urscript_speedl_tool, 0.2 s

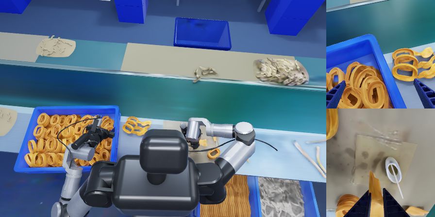R 240 1202 372, 14 99 2, -7 -1 100, 19. L -332 1057 435, 21 58 78, 95 5 -30, 103. Camera 1275, 2 88 47, 100 -2 0

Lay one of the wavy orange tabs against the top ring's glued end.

speedl(in_tool([0.058, -0.263, 0.053, 0.05, -0.01, 0.36]), a=5) # right
rq_move(244) # right
speedl(in_tool([0.000, 0.000, 0.000, 0.00, 0.00, 0.00]), a=5) # left
rq_move(0) # left
